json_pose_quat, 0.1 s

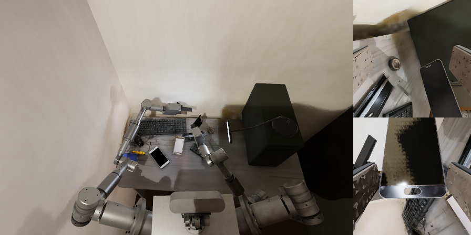R 480 -54 190, 87 16 -47, -41 -29 -86, 66. L 638 -19 177, 8 -94 -34, -34 -34 88, 77. Camera -84 43 1230, 54 1 -84, -2 -100 -3
{"right": {"position": [0.480, -0.054, 0.190], "rotation": [0.360, -0.714, 0.474, -0.368], "gripper": 0.066}, "left": {"position": [0.638, -0.019, 0.177], "rotation": [0.560, 0.810, -0.118, 0.129], "gripper": 0.077}}

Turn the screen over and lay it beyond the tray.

{"right": {"position": [0.488, -0.080, 0.198], "rotation": [0.371, -0.686, 0.503, -0.373], "gripper": 0.056}, "left": {"gripper": 0.078}}
